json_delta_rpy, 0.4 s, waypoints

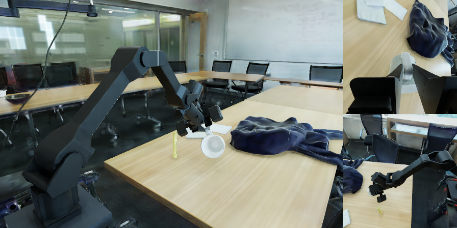R 611 74 146, 74 -3 -67, 41 -77 48, 13. Camera -100 -378 472, 71 64 -30, 67 -74 0

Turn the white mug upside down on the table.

{"arm": {"position": {"x": 16.2, "y": -21.4, "z": -4.5}, "rotation": {"roll": 25.9, "pitch": -21.2, "yaw": -13.6}, "grip": 0.00}}
